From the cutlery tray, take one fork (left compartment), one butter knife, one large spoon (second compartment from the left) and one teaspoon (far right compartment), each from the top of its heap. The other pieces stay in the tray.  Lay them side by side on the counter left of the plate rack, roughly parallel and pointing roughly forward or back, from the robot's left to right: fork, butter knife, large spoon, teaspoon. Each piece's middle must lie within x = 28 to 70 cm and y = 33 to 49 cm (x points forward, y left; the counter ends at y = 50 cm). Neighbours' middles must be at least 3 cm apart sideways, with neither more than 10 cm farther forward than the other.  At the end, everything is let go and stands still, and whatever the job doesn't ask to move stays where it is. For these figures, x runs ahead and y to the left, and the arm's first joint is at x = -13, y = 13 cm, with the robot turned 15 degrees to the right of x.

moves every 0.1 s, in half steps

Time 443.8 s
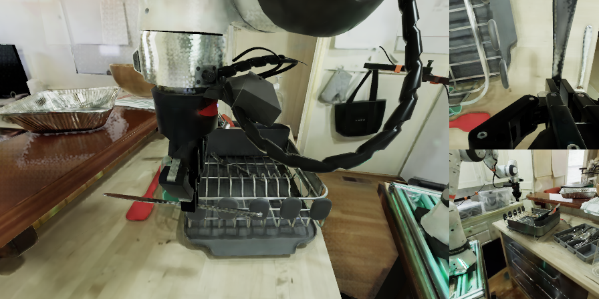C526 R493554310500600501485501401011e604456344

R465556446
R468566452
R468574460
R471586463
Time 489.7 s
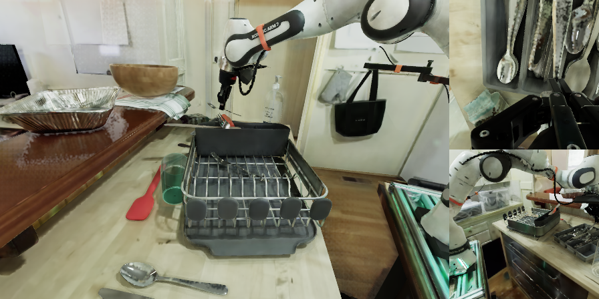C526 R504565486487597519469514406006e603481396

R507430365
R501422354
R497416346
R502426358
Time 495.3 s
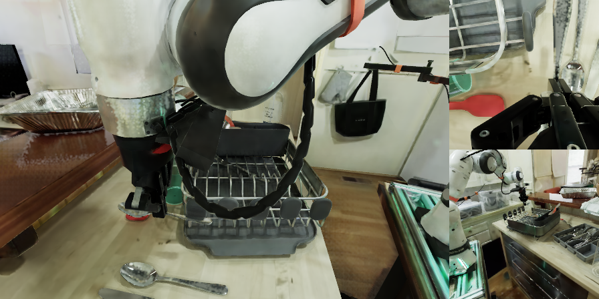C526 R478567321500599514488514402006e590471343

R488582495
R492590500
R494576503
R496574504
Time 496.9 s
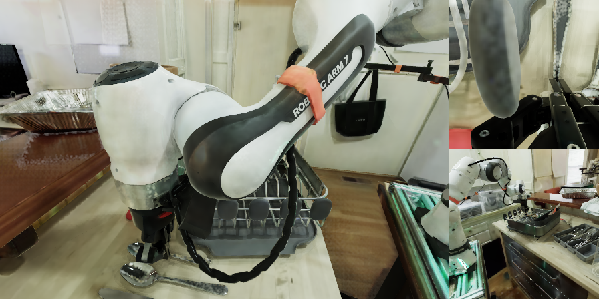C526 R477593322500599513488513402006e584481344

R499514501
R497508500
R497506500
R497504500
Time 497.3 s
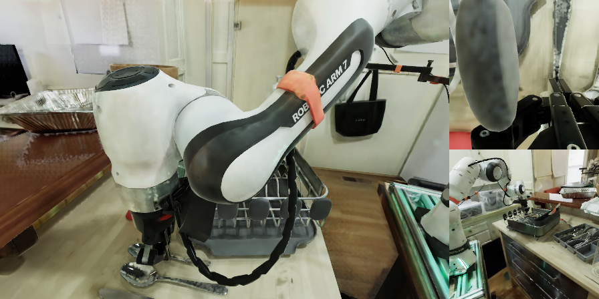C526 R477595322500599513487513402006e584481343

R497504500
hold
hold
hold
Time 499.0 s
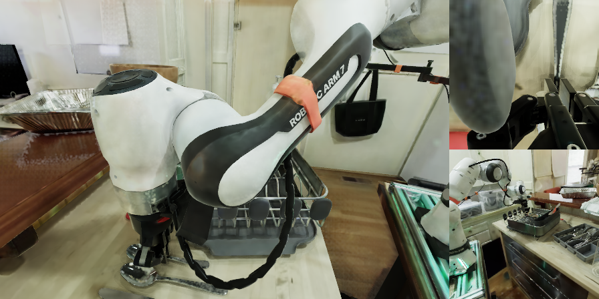C526 R477595322500599514486514402014e583482343

R504450498497500497500
R506412500494500495500
R507370493491500492500
R512338484485502489500
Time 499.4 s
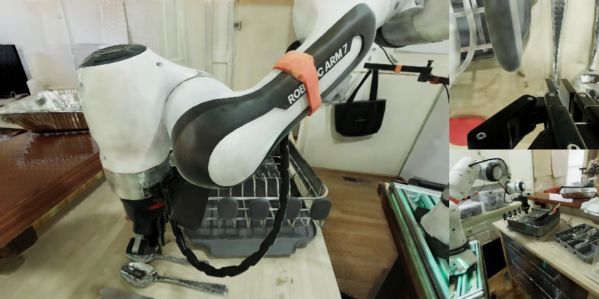C526 R475586322501599513486513402014e584481343

R512328463481502488540
R513330447478502485540
R509344425477502484540
R503358411475502486540
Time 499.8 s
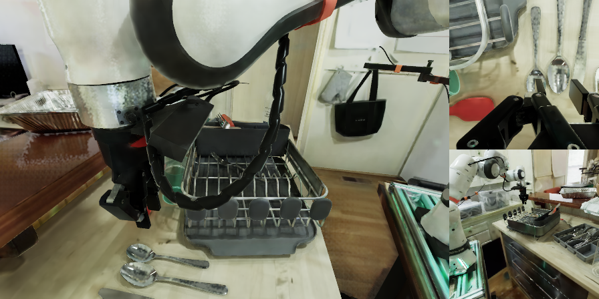C526 R475561315506600506483507402039e586477342

R500406429481500488540
R496452451485498492540
R496492472488498495536
R498508485491498495527
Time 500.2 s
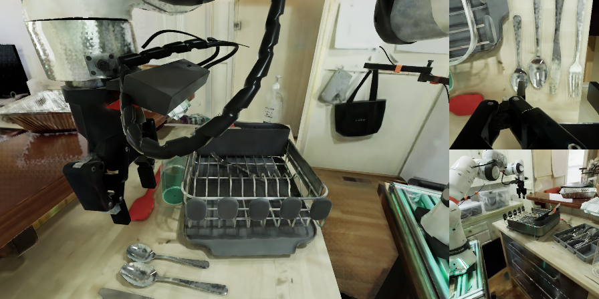C526 R475552309509600502483503402074e585479339

R501508490491498495518
R504498490493498496510
R502492491493498499500
R504490493
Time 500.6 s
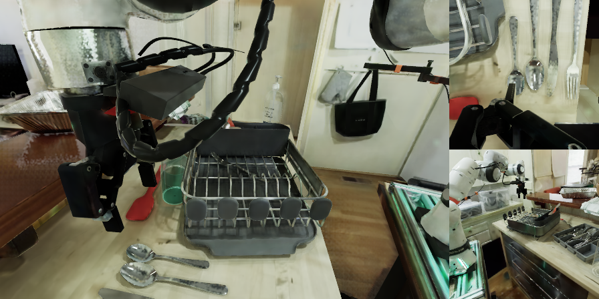C526 R475553308510599499483501401088e584481339

R506492497
R504496501
R504498504
R504498504
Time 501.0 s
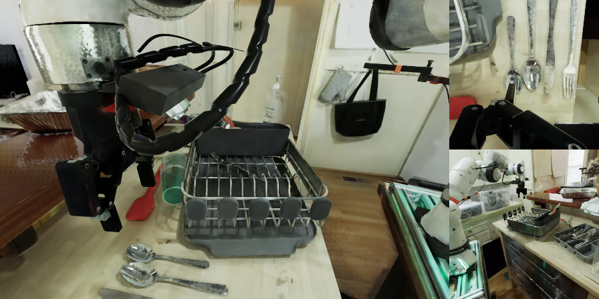C526 R475552308510599498484500401088e584481339

R506498503
R506500503
R506500503
R506500503
R506500503
R504498501
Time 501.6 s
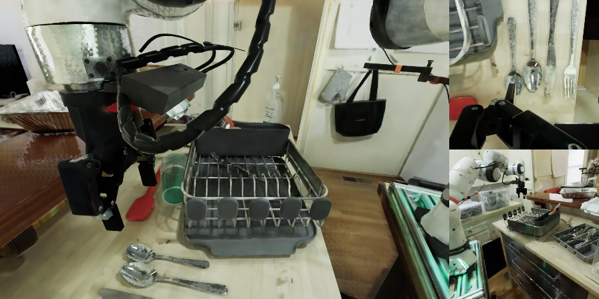C526 R475552308510599498484500401088e584481340

hold
hold
hold
R496502499
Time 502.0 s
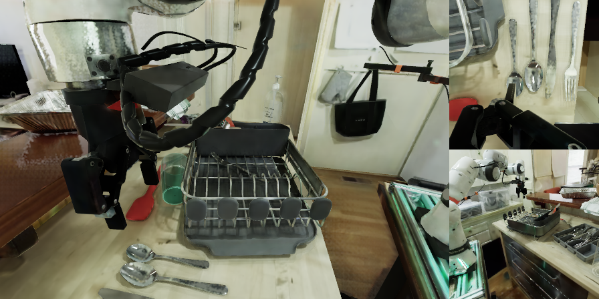C526 R476552308511599498484500401088e585480340

R496502499
R496502499
R496502499
R496502499
R496502499
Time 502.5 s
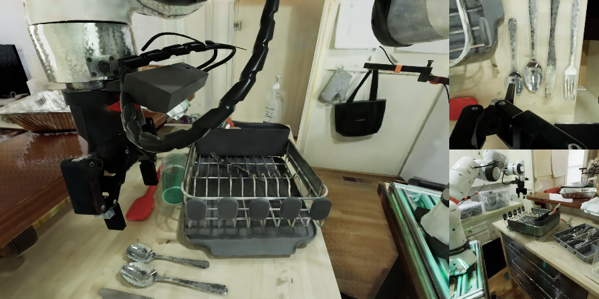C526 R476552308510599498484500401088e585480340

hold
hold
hold
hold
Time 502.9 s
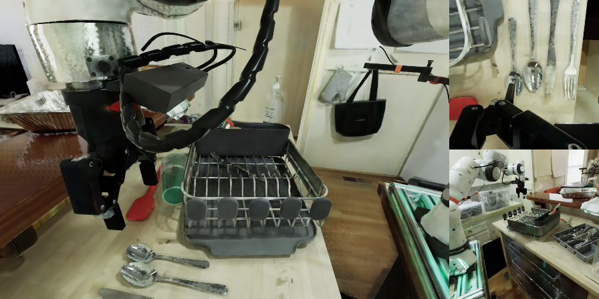C526 R475552308510599498484500401088e585480340

hold
hold
hold
hold
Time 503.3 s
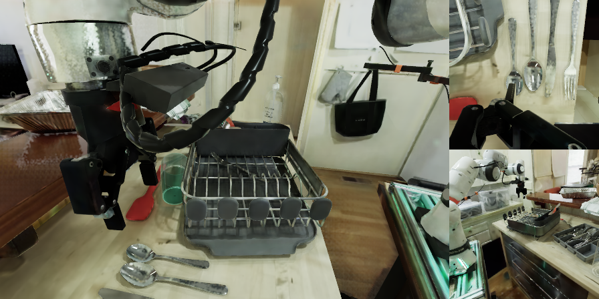C526 R475552308510599498484500401088e585480340

done
